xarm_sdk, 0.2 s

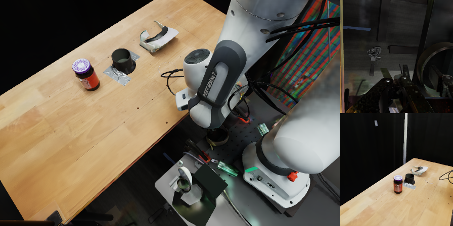R 212 43 3, -29 -4 -96, -94 -17 29, 36. Camera 61 362 770, 34 -29 -89, -65 -76 0
arm.set_servo_cartesian([211.6, 42.6, 3.0, 163.1, 0.7, -79.8])
arm.set_gripper_position(348)

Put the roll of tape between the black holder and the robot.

arm.set_servo_cartesian([210.2, 42.3, 0.3, 162.8, -0.1, -80.3])
arm.set_gripper_position(346)
